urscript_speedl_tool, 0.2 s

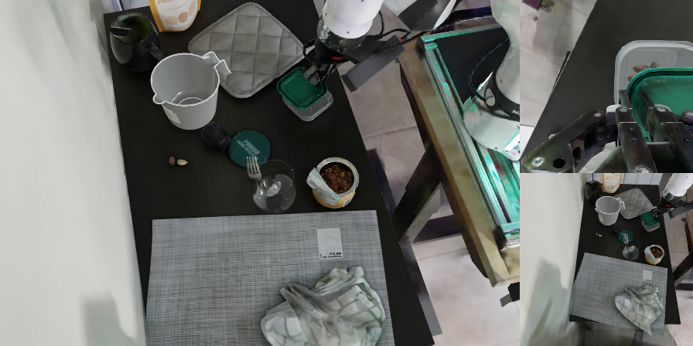R 126 970 688, -13 99 11, -75 -2 -66, 14. Camera 1039, 0 90 43, 100 0 0

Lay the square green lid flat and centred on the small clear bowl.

speedl(in_tool([0.001, 0.000, -0.001, 0.00, -0.02, 0.02]), a=5)
rq_move(255)
